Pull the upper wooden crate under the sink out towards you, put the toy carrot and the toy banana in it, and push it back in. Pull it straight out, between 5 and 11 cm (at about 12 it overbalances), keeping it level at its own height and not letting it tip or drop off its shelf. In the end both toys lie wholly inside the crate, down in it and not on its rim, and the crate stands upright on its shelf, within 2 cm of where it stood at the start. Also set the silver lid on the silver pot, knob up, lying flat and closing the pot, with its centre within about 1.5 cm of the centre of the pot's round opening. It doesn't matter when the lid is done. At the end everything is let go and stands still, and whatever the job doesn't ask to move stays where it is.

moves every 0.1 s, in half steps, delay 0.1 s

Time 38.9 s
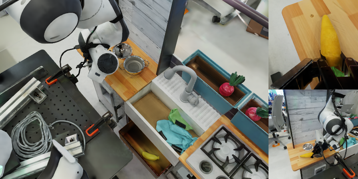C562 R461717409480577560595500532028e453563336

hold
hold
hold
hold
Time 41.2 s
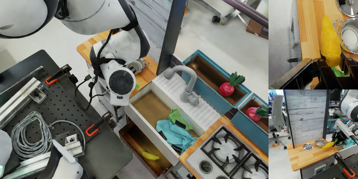C562 R489703372496584554577468556028e453543321

R561480438500486480490
R550482451500488484490
R552482449500488482490
R554484445500486482490
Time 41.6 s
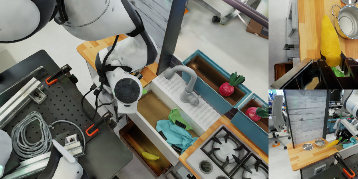C562 R496701363500585553572463559028e454542317

R561484438500484480490
R550486451500488482490
R554486447500488482490
R557486442498486482490
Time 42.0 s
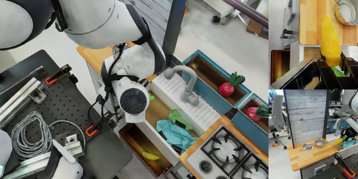C562 R503700354503585553566459563028e455541314

R557488442498486482490
R564490435498486480490
R568492433497484478490
R562496444500486480490
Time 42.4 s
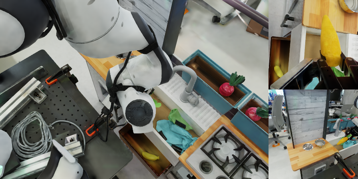C562 R510699344506586551560456567028e456540310

R563500442500486480490
R565504437498484480490
R566508435496484480490
R568514429495482478490
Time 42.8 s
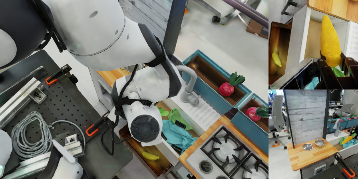C562 R516698334509585551553452570028e457541306

R567522425495482478490
R567530421495480478490
R557530438496484482490
R557534438496482482490
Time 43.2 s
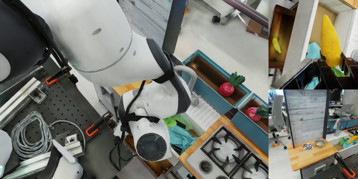C562 R522698322512585551545450574028e460542302

R558536434494482483490
R561540426494480481490
R563548420493478479490
R560554416493478479490
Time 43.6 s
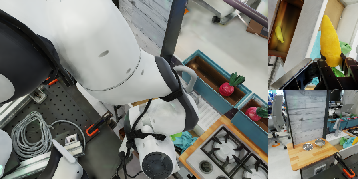C562 R526702311514586550536449578028e462546298

R553554427494480481490
R550562429494478481490
R548570432493478479490
R546574434491476479490
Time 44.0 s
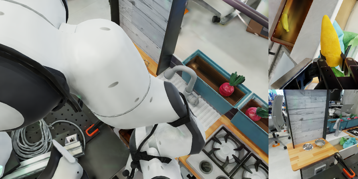C562 R530708300517585549526448581028e466552293

R543584438491476477490
R541594442491476477490
R539586455493480479490
R538594465493480477490
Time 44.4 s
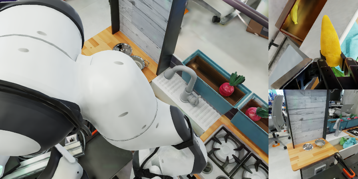C562 R531717291517586548514449585028e469561289

R539600473493480475490
R540602481493480473490
R537580489495484478490
R536574496495486478490
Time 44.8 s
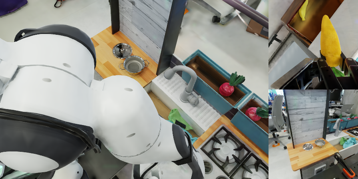C562 R532729287519585548503450587028e472571286

R536566499496488480490
R536562501496490480490
R534560500496490480490
R532554498494492483490
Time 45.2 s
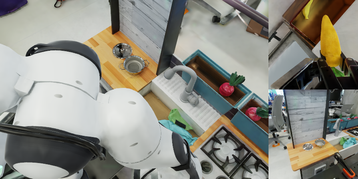C562 R532735288521585549496451587028e473577285

R530548496494492485490
R530544496494494485490
R530540496494494485490
R528540497494496485490
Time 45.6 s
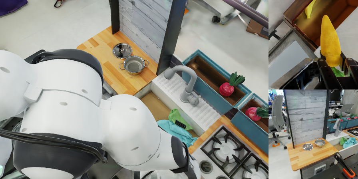C562 R533739288522584549491451587028e473582285

R526540497494496487490
R526534497495496489490
R526528495495498489490
R526524497495498489490
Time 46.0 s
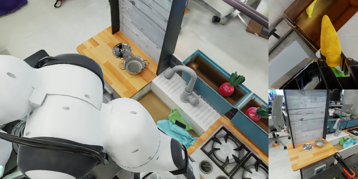C562 R533742288523584550489452587028e473584284

R524520495495500491490
R524520495495500491490
R522520495495500491490
R518518496495500493490
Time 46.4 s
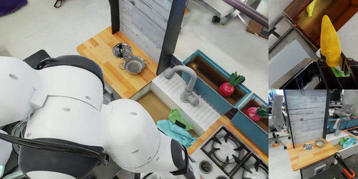C562 R535743288524583549488452587028e473586284

R512516497495500495490
R506510497
R504502498
hold
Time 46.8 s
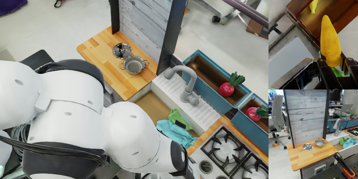C562 R536745288526584548487454588028e473588284

R500496500
R498496500
R498496500
R498496500
R498496500
R498496500
R498496500
R498496500
R498496500
R498496500
R498496500
R496496500
R496496500
R496496500
R496496500
R497526504501492494490
R495556509500486488490
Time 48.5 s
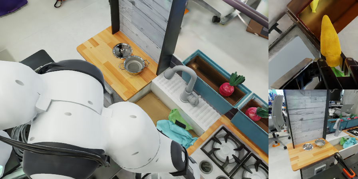C562 R537745287527584548486455588028e473589284

R496576513500484486490
R500600518503480479490
R507612523505478473490
R513602523507480475490
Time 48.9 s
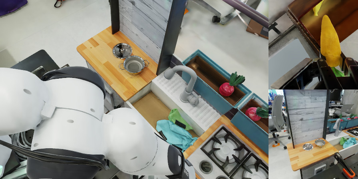C562 R534754290528582550474457586028e472596283

R510600533507480473490
R508596545504480471490
R509576541503484475490
R498572549499484478490
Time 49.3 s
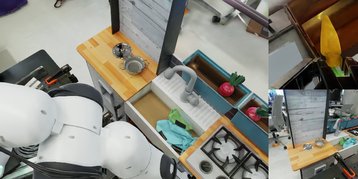C562 R533765295532578553462459583028e470608282

R489570554496484480490
R486562548494486483490
R474562554486484486490
R465562559480484488490
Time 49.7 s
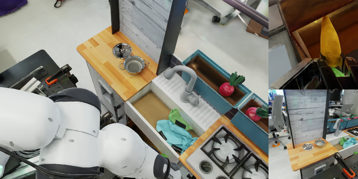C562 R530771302535576555453464581028e468614284

R463558561479484491490
R456554564477482493490
R455548558477482493490
R461542545479486495490
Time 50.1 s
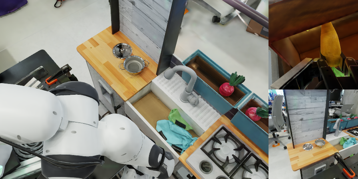C562 R523777312533580549446473580028e467617290

R462536535483488496490
R465532525486488498490
R468530518488490498490
R471528514488492498490
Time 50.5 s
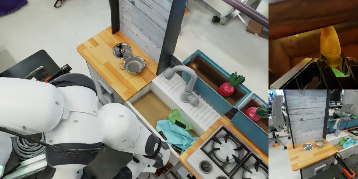C562 R518779318532583546441479578028e466618295

R473524511490494499490
R475522509492494499490
R477522507492494499490e487514540
R477522507492494499490e487512544
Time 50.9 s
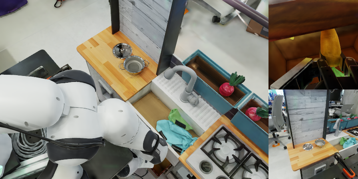C562 R516780320531584544440482578028e465618298

R477522507492492499490
R481518508494492499490
R486516502496494499490
R491516493
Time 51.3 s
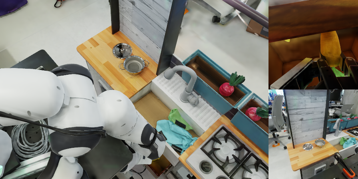C562 R513781323530586542439484577028e465618302

R495514489
R495514489e492512515
R495514491
R496512497
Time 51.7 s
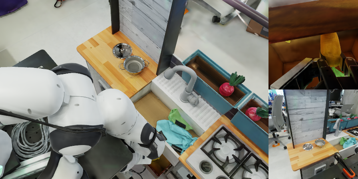C562 R513782321530586540438485577028e464618303

R497510504
R500506504
R504504503
R506502501
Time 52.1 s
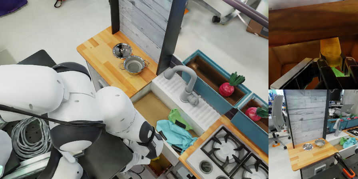C562 R511783321530586541436486576028e464619304

R506502499
R506502499
R504502500
hold
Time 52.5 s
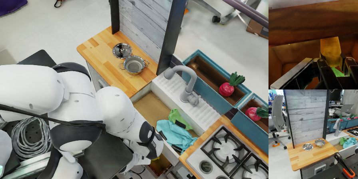C562 R512783321530586541437486576028e464619304

hold
hold
R498500500500500500519
R500500500500500500519
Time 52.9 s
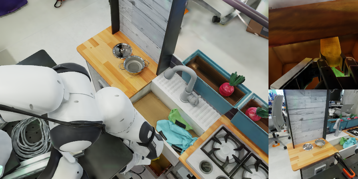C562 R512783321530586541437485577028e463620304

R500500500500500500519
R500500500500500500510
hold
hold
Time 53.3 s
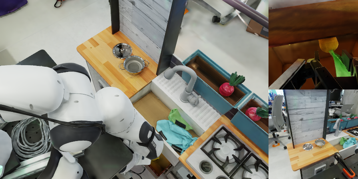C562 R512783321530586541437485577046e463620304

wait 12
R518490486506504501500
R536480469512506502500
R552472449521510503500
R560464432525514503500
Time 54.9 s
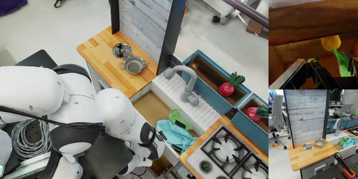C562 R516782319531584544439482577046e464620301

R545468444521512503500
R537466441523512507500
R533464441526512511500
R526466448524510513500
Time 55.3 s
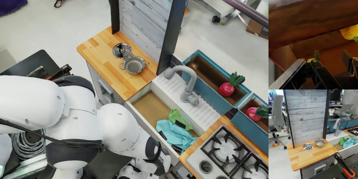C562 R523779308532580551446471579046e465619293

R527454438523514519500
R528442430523518525500
R526422434522522533500
R525406440521524538500
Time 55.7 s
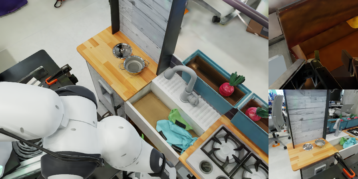C562 R528773298529577557457457580046e467616287

R515392458515526542500
R503380473512526545500
R490370487508526549494e535360506
R479360497506526550494e530350514
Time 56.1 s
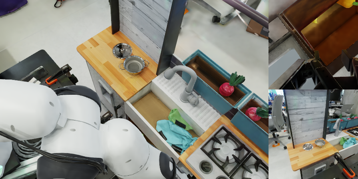C562 R533760291523578558478446581044e470606284

R472352501504528550500
R466344504504530550500
R462342515504530550500
R459340523504530550500
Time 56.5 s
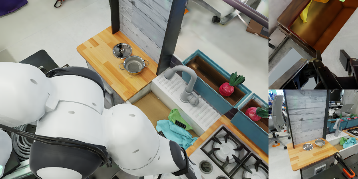C562 R535742290514581557504442581040e473590287

R459344541504532548500
R459348556502534546500
R457358578502536546500
R455366592503536544500
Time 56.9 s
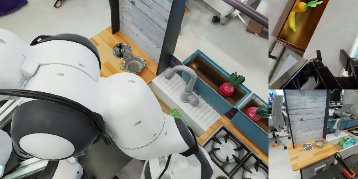C562 R535724297507582556531444577040e472573294

R452388599503532538500
R447410595502530534500
R448428581501526528500
R447444577501526526500
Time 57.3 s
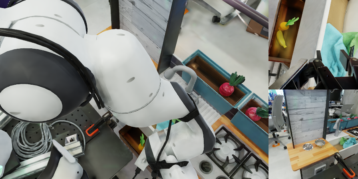C562 R532711312502582558551450570040e468562302

R451454577499526522500
R456458582499528520500
R463464561498522514500e476450515
R464468565500522512500e476452515
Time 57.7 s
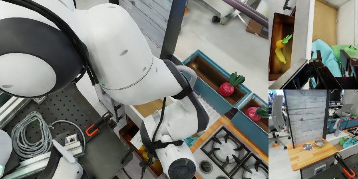C562 R528708324499582558564456563040e466557307

R462468569500524512500
R460470580500526514500
R463472561500520512500
R462474565498520512500
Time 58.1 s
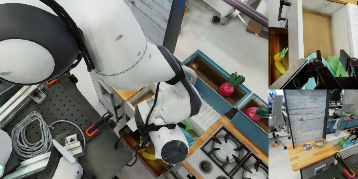C562 R524707335500581558572460556040e463554311

R460474569498522512500
R458474580500526512500
R463474561499520510500
R459474562497520510500
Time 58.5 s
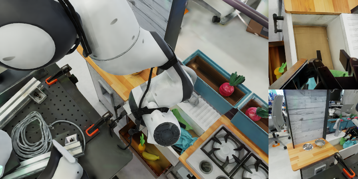C562 R521706346501581559580464548040e461553315

R458474564497522510500
R453474574498524512500
R459476558497518510500
R457476560497518510500
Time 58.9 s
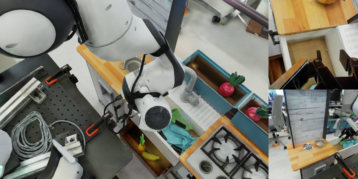C562 R516706357502581559586469541040e459552320

R458476564499522510500
R453476572500524512500
R458476554497520508500
R457476558497520510500
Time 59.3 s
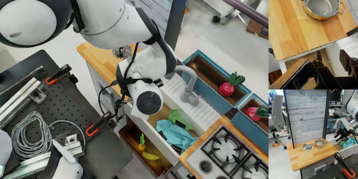C562 R512705368503581559591473532040e456551324

R457476562497522510500
R453474572498524512500
R462476553497518508500
R463476557497518508500
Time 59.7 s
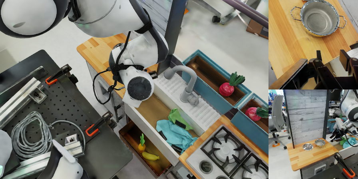C562 R507705378504581558595478523040e454551328

R466478563499522510500
R463478575499524510500
R473480558499518508500
R471484562497520508500
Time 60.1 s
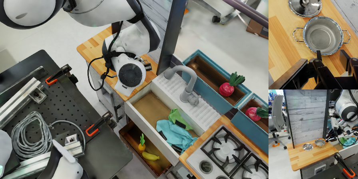C562 R502703388506581558597483514040e451550331

R470486566497522508500
R467490577497526510500
R473494560497520508500
R469500562497520508500
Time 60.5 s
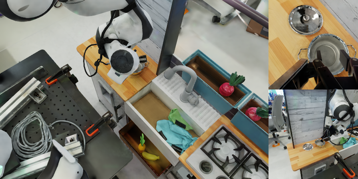C562 R497702399507581558599488504040e448551335

R468506566497524510500
R467510571500526512500
R473510558497520510500
R474510552497518508500
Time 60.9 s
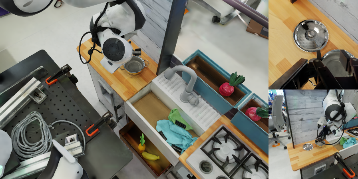C562 R492702409509581558600493494040e446552339

R479510543497518506500
R481508539497516506500
R482508534497514506500
R486506530497512504500
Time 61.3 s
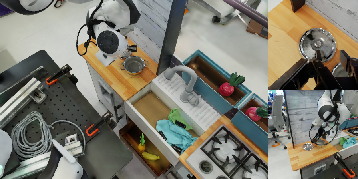C562 R489703415510582557599497488040e444555342

R489504524499512504500
R488504520499510504500
R488502518496508502500
R488502518496508502500
